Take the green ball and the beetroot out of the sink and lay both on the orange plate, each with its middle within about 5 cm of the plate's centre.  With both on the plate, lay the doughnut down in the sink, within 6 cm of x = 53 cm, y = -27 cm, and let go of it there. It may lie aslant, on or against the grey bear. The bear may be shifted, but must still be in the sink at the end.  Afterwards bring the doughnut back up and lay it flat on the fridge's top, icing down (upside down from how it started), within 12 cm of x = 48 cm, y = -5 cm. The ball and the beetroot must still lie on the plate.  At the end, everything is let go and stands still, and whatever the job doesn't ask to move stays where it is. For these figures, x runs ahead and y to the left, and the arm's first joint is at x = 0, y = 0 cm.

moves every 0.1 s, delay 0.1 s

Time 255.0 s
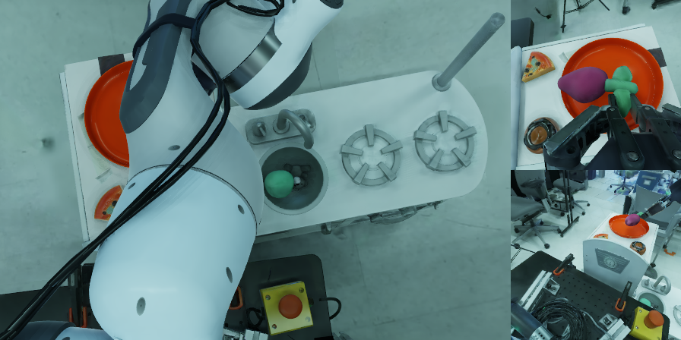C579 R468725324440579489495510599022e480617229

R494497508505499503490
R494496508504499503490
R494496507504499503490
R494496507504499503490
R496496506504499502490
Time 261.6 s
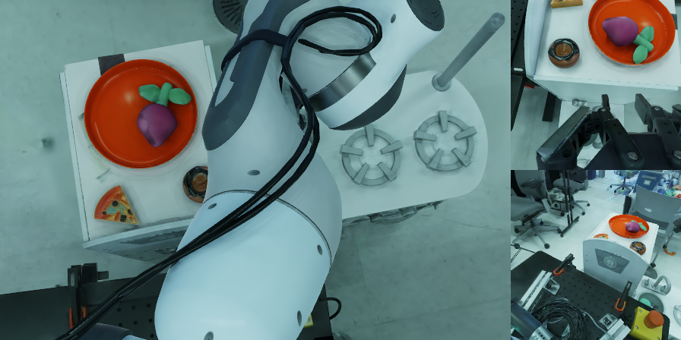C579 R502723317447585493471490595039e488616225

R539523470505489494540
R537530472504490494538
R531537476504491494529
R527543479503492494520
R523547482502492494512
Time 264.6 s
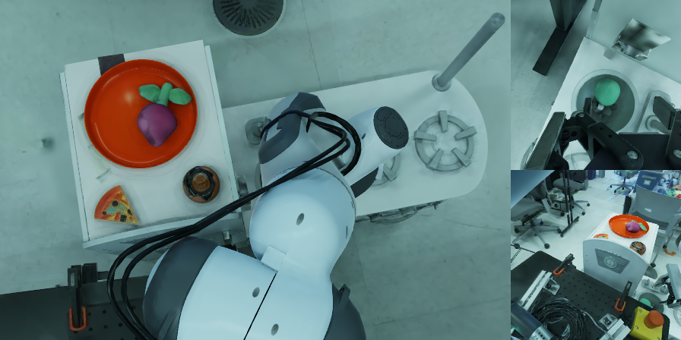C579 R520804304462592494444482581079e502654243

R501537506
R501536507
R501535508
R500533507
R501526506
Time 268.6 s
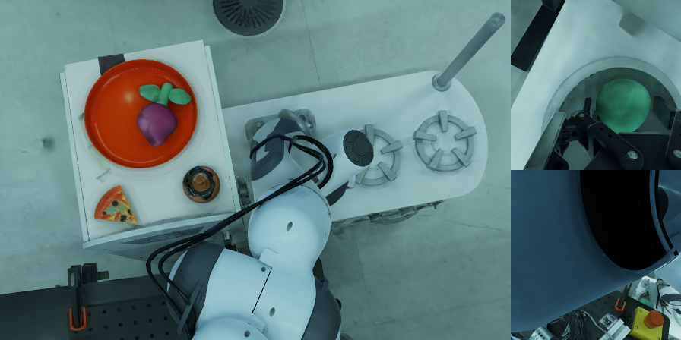C579 R516843307462592496442479579079e501692245

R500501500499498499500
R500500499498498499500
hold
R499500498
R499500498
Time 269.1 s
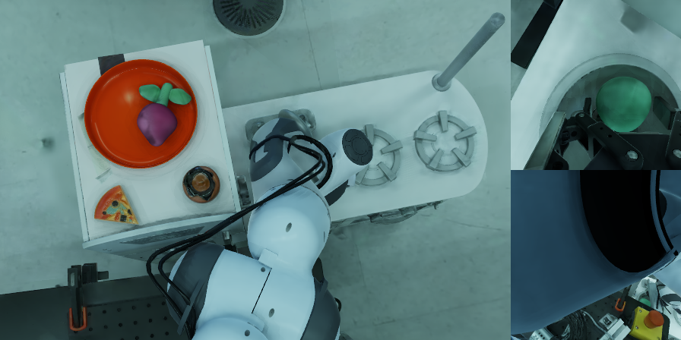C579 R516844308463593496440480578079e501693245

R499500498
R500499498
R501499498
R501499498
R501500498
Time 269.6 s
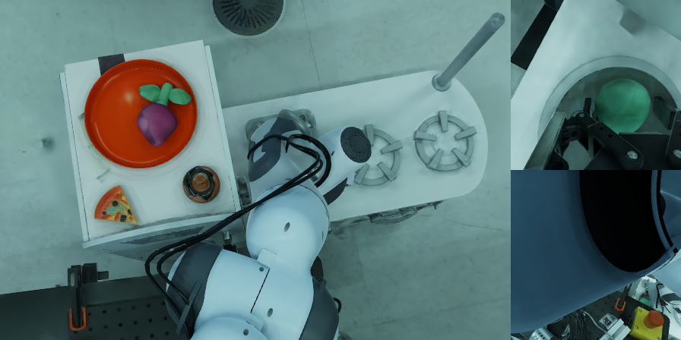C579 R515844308463593495441481578079e501693245

R501500499
hold
hold
R500499500500500500460
R499499500501500500460
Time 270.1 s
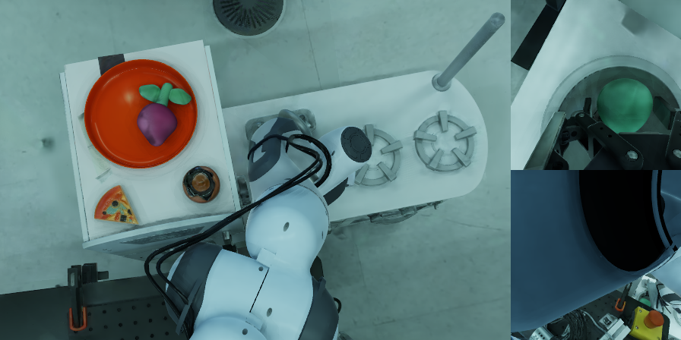C579 R516844307463593494440481578077e501693245

R499499500501500500460
R499499500501500500460
R499500500500500500460
R499500500500500500460
R499500500500500500460
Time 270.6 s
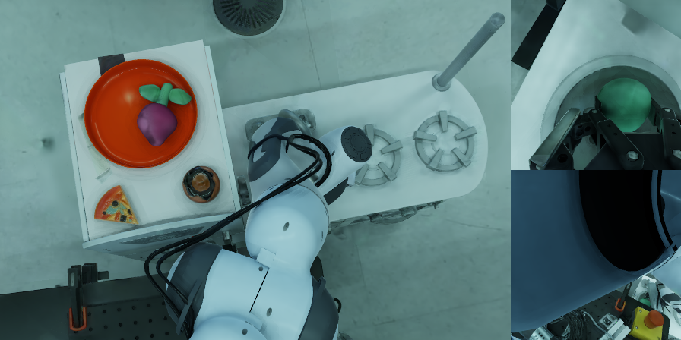C579 R516844307463593494440481578056e501692245

R499500500500500500460
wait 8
R501488496
R502477493
R504464490
R506453489
R509438489
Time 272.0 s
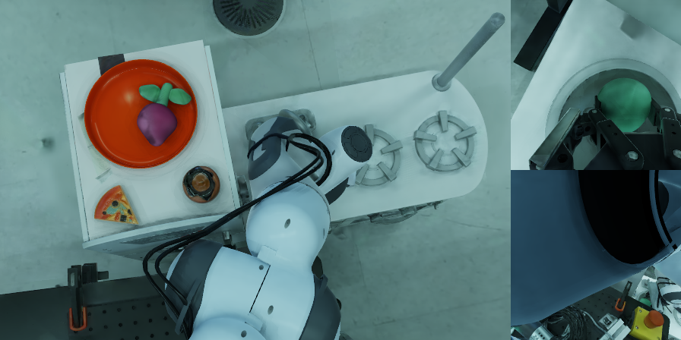C579 R516839306464593494441482578056e501686245

R511427489
R512418490
R512413489
R510411488
R508410487501498502490
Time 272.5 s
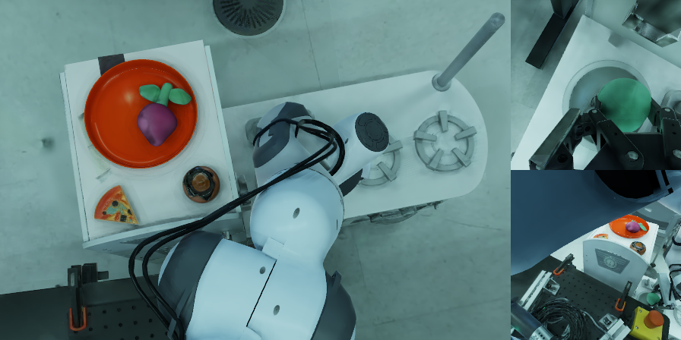C579 R521815307465594494441483579056e502664245

R505415487502492503490
R503421488503487503490
R501429488504480502490
R501435489505475501490
R501438491506473501490
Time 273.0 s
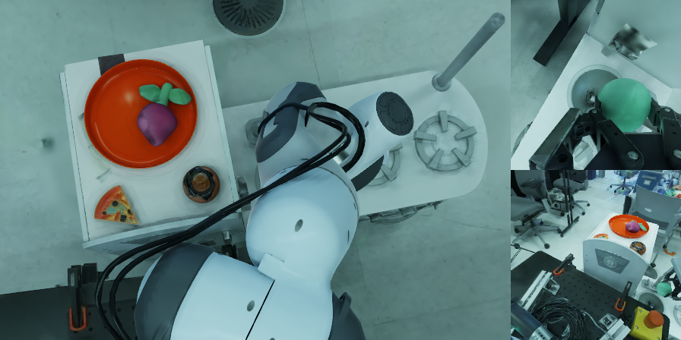C579 R522788306465593493431479569056e500643240

R500439493507472501490
R499439495507471501490
R498439496507470501490
R498439496507470501490
R498439496508471501490
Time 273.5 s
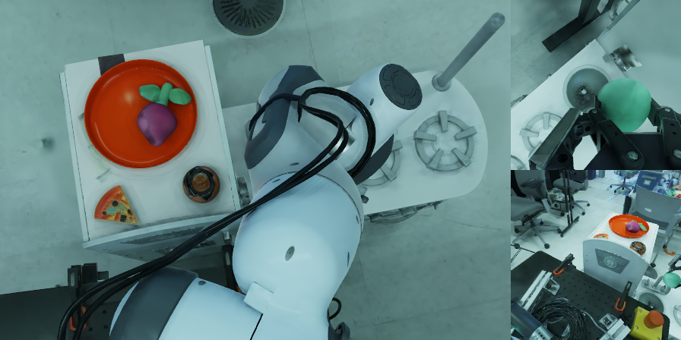C579 R522769306468594488412475541056e497630234

R498439496508471501490
R499439496508471501490
R498440497507470501490
R497441498507470501490
R495444499507470501490
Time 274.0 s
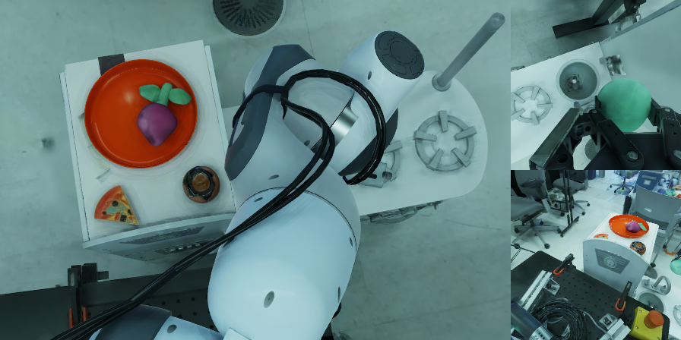C579 R519749307472595486404473507056e493619227

R494447499508471501490
R491451499508471501490
R490454499508471501490
R487458500507470501490
R486460501507470500490
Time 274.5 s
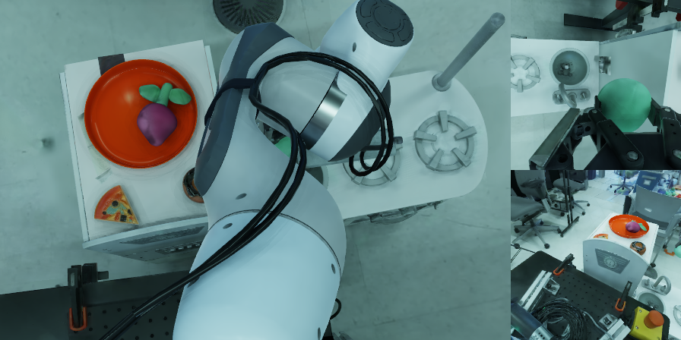C579 R514733308476596485408473473056e489612220

R480461503507470500490
R475461505508471500490
R468465506507472500490
R464468507507474500490
R468474506506478499490
